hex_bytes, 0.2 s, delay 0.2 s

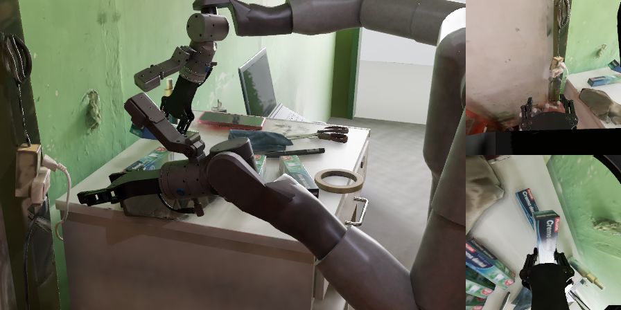R -142 482 1331, -37 93 9, -66 -33 67, 40. L -209 426 904, -85 30 44, 46 0 89, 72. Camera 572, 0 38 93, 100 0 0

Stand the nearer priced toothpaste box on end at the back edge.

7DD88B81578D9398FB978800800800800800800000
